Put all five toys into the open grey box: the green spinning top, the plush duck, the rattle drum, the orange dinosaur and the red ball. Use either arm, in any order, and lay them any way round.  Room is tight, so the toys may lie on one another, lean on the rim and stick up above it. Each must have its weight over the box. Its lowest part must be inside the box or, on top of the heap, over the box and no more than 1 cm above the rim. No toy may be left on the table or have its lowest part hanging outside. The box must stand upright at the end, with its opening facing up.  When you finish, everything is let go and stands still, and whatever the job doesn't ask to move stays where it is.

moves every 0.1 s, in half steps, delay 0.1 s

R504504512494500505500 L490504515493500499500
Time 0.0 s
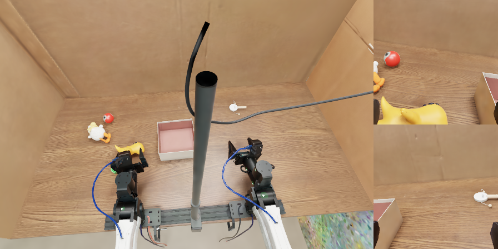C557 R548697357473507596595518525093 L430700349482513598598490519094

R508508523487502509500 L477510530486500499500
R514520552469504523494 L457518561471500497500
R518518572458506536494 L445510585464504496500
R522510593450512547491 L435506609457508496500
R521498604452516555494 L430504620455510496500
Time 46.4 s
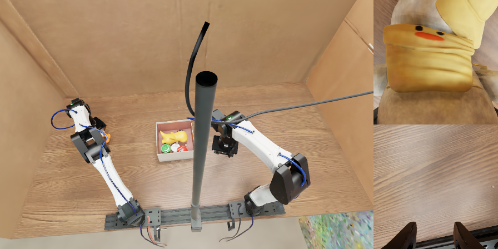C557 R530707346499600499597501477032 L370740393499600503567498575068

L612396486504508503490
L641386485507510505490
L653392478510508506490
L652408475508506507490
L648422467505502504490
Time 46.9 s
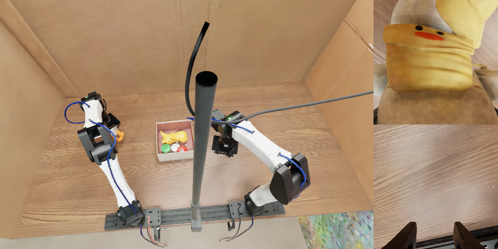C557 R530707346499600499597501477032 L396728389501600500572499569068

L645428467505502504490
L646428464505500504490
L647426461505500504490
L647426461506500503490
L647430461505500502490
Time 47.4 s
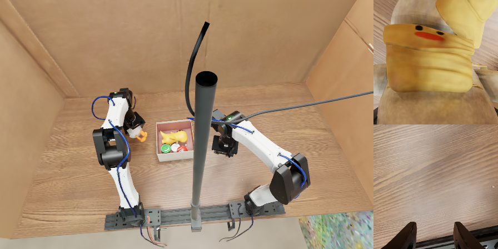C557 R530707346499600499597501477032 L430719383501600497578501563068

L647432461505498502490
L647434461504498500490
L647436470508498498490
L648438476512496496490
L603492482512494496490
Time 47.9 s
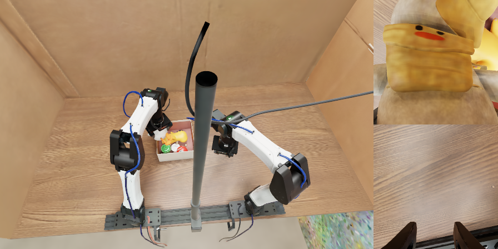C557 R530707346499600499597501477032 L460712375499600492582505557068

L558548485507492496490
L513570486502490499490
L496560484498492501490
L497542495
L497536499
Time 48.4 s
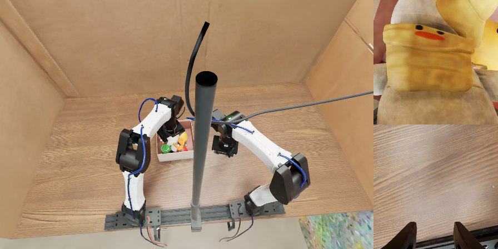C557 R530707346499600499597501477032 L474721373500600496581503559068

L496524497
L495518496
L498516496
L498516496
L498516496
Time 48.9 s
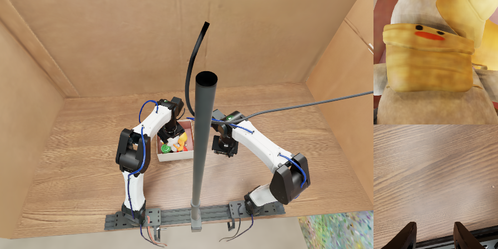C557 R530707346499600499597501477032 L474723373500600497580502560068

L498516496
L498516496
L498516496
L498516496499502498525
L498516496499502498525
L499514494499502498520
L498504492
L498498496
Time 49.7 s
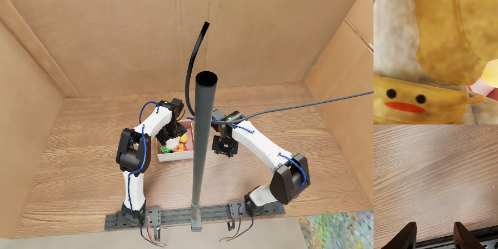C557 R530707346499600499597501477032 L474726373499600496580503560092

L500494500
L500472500
L500450500
L500408509509500495500
L501370524516500492500
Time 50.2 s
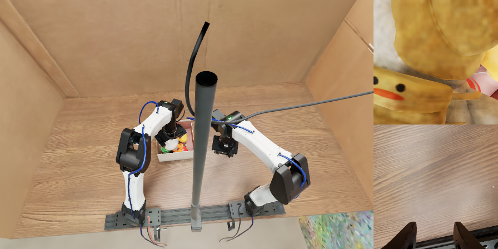C557 R530707346499600499597501477032 L473724371498600493581506559092

L495356539527500488500
L487354548535498486500
L480376540534498487500
L481396533530500489500
L487428518521500493500
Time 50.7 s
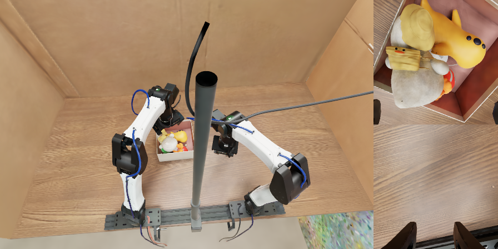C557 R530707346499600499597501477032 L472703378504600506580493559092

L493450508513500495500
L495462503510500497500
L495464503510500497500
L496464505510500497500
L496464505510498497500
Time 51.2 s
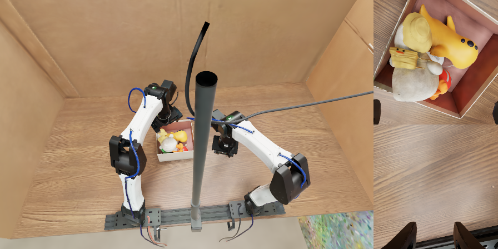C557 R530707346499600499597501477032 L471700379505600509581491558092

L496470502508498498500
L497480499
L497490499
hold
hold
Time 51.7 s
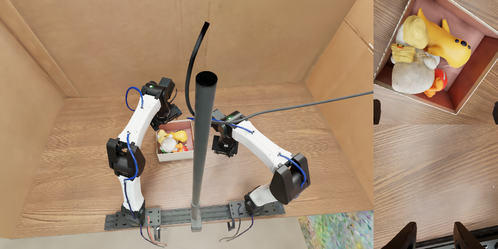C557 R530707346499600499597501477032 L470695379506599513580487558092

hold
hold
hold
hold
hold
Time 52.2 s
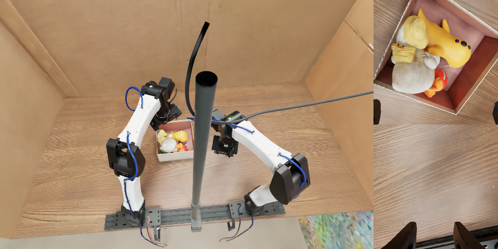C557 R530707346499600499597501477032 L470695379506599513580487558092

hold
hold
hold
hold
hold
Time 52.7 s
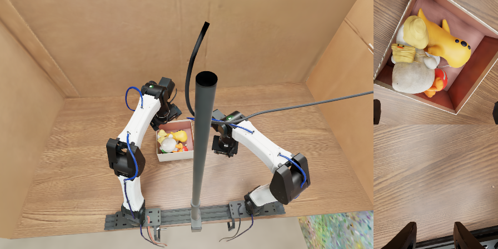C557 R530707346499600499597501477032 L470695379506599513580487558092

hold
hold
hold
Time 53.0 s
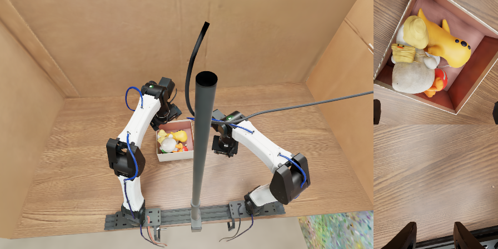C557 R530707346499600499597501477032 L470695379506599513580487558092

hold
hold
hold
hold
hold
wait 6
done
